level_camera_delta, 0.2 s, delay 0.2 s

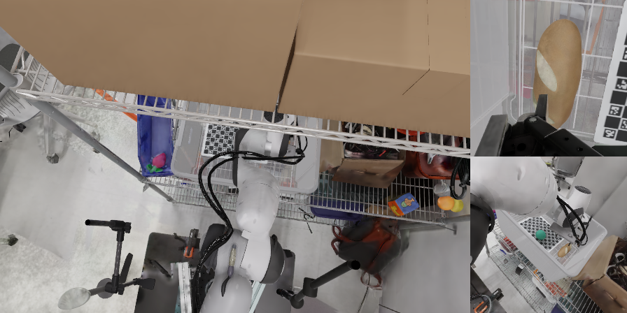R 168 1230 436, 14 99 7, -99 13 4, 86. Camera 1328, 0 96 29, 100 0 0

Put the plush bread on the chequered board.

R520500500507507499501
